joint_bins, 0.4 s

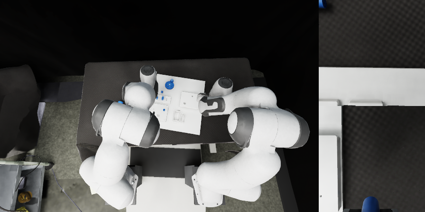R joints -17 17 9 -147 -13 161 59, 435 -295 76, -4 -2 -100, -18 -98 3, 15. L joints -38 28 19 -128 -20 153 -39, 516 91 78, 0 0 -100, 99 -17 0, 27. Camera 48 29 1173, 32 0 -95, 0 -100 0

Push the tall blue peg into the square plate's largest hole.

145 126 133 125 128 125 150 0 139 118 130 111 127 136 144 255
